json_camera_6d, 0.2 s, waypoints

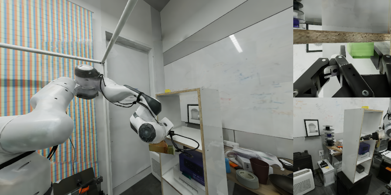R 136 251 634, 40 35 85, -91 8 40, 45. Camera 253, -6 -100 4
{"arm": {"position": [0.136, 0.251, 0.634], "rotation": [-0.074, 0.934, -0.348, -0.915, 0.075, 0.397], "gripper": 0.045}}

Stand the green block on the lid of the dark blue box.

{"arm": {"position": [0.135, 0.250, 0.634], "rotation": [-0.076, 0.936, -0.345, -0.916, 0.071, 0.394], "gripper": 0.044}}
